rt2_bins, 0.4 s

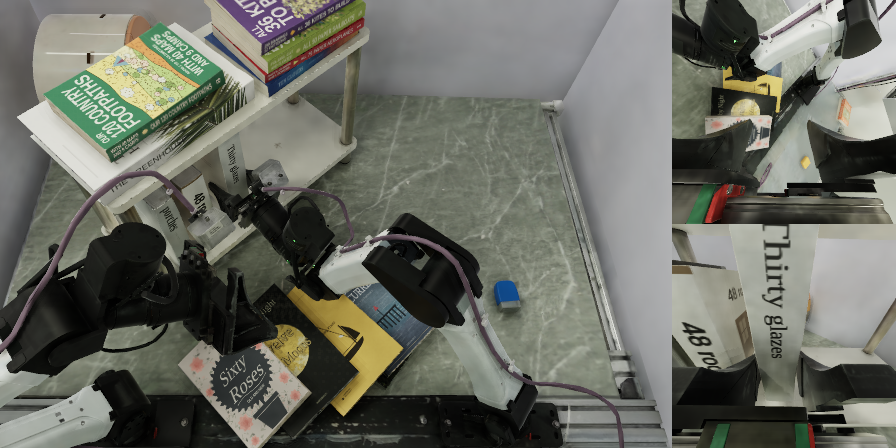R 377 165 177, 67 69 28, 71 -70 0, 42. L 91 90 274, 33 -82 -47, -62 -56 55, 85. Camera -180 6 957, 52 -4 -86, -1 -100 4

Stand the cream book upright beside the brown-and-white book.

0 125 128 118 129 127 129 165 128 128 128 128 128 128 3
